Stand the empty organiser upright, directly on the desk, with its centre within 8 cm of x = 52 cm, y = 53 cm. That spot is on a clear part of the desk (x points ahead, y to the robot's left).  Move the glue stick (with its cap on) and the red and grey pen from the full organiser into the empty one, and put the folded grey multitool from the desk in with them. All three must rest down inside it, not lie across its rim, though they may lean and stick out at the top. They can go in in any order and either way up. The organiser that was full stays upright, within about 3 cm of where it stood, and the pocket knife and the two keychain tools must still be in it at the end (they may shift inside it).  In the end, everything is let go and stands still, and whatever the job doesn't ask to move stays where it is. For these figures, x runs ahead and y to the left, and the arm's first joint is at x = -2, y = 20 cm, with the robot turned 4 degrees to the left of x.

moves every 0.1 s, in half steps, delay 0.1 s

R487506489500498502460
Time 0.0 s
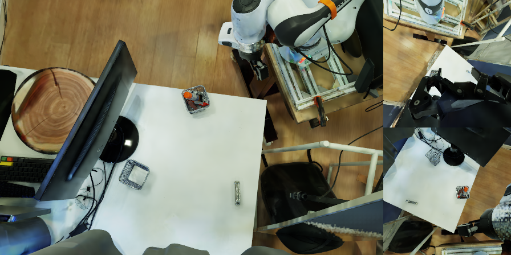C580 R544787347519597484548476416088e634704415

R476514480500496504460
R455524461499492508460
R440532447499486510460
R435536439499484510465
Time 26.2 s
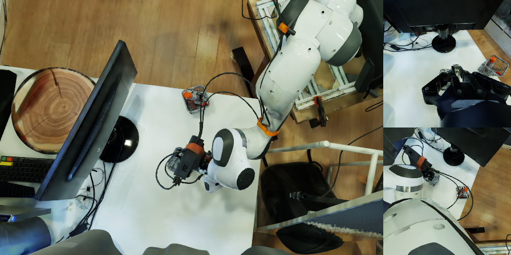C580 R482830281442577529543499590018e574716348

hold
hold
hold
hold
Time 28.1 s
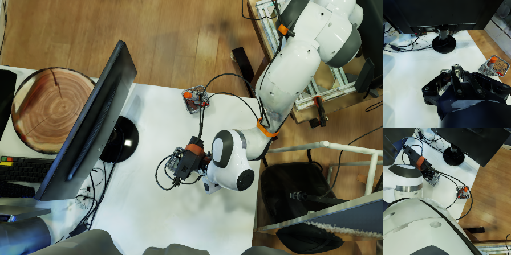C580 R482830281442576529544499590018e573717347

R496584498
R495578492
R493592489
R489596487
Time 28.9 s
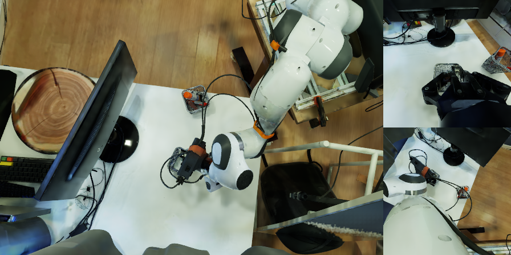C580 R484850283443576531545498589018e570724341

R479560484
R479546484
R481536483
R481526483
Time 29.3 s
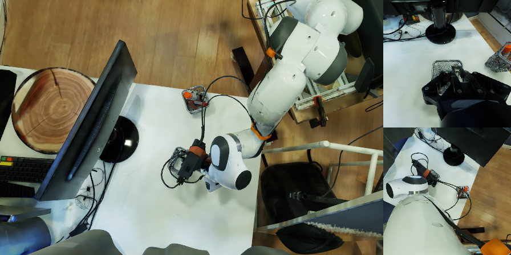C580 R484856284443576531545498589018e569728339

R481522485
R481518485
R481518485
R481518485496498500514
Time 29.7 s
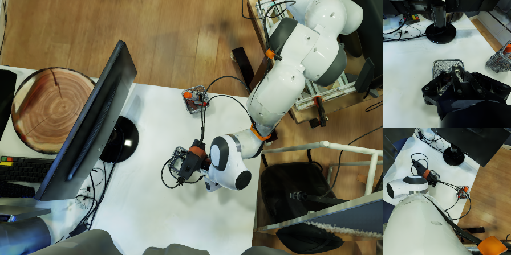C580 R484856283443576531545498589018e569728339

R483518485496498500510
R485518489496498500510
R489514493
R496512496
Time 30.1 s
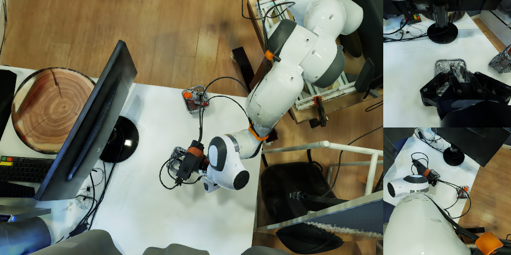C580 R482858282442576529544500590028e568730338

R500506498
hold
hold
hold
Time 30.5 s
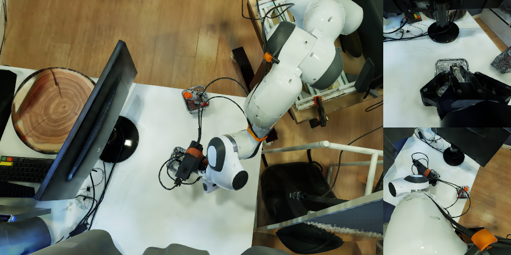C580 R481859281442576528544500590028e568730338

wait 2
R512486497
R521474492
R538452499498506494500
R553430508495510490500
R558428544490522481500
R557434580490530473500
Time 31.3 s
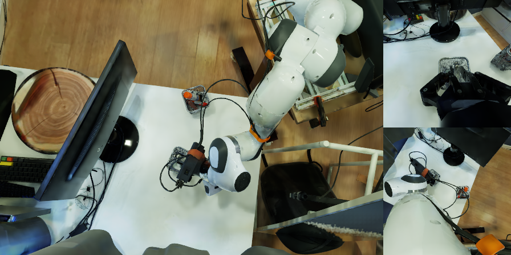C580 R485853278444579526547504588028e569727340

R553446606487534467500
R548454619485534465500
R550460620483534465500
R555464614479532466500
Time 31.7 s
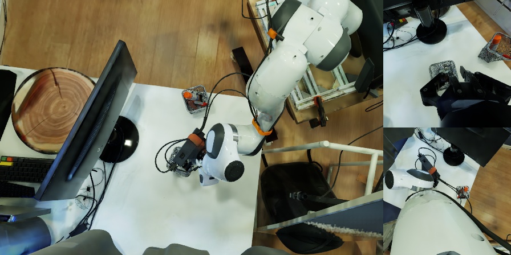C580 R488847292461587529564504577028e569718350

R559470606477532468540
R558472604476532470540
R558476600474532472540
R558478600472532472540
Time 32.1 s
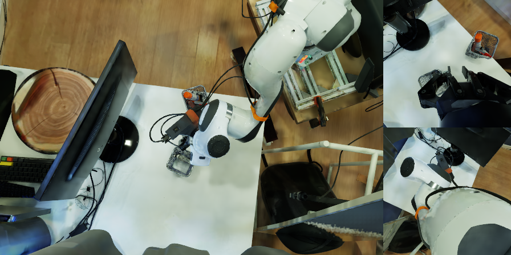C580 R491844306478595524578503562049e569710361

R558480598470532474531
R555482590472528478521
R550484570477520484511
R547486556481516487500
